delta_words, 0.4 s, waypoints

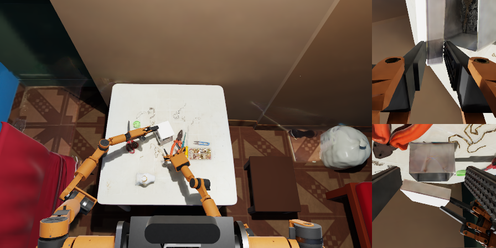R -63 1414 505, -39 51 76, -89 0 -46, 70. L -156 1372 606, 73 48 48, -54 84 -3, 20. Camera 1496, 2 91 42, 100 -2 0

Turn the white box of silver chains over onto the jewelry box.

R right 0 tipaway 0 open 3 L right 1 down 24 near 7 tipnear 1 cw 2 tipright 1 close 4
